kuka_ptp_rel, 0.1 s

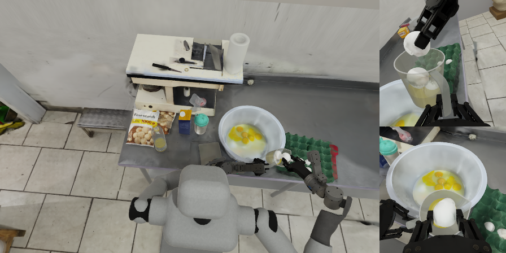R joints -56 41 78 -123 47 44 55, 311 -416 319, 79 36 -50, 41 -91 0, 38. L joints -33 -4 67 -98 -7 36 -16, 291 -340 234, 21 -94 -27, -94 -11 -33, 15. Camera -94 43 1288, 48 3 -88, 9 -100 1

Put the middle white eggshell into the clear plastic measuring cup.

R: PTP_REL {A1 0.53, A2 0.13, A3 -2.47, A4 0.10, A5 -0.39, A6 -1.04, A7 -1.59}
R: GRIP(35.2)
L: GRIP(0.0)
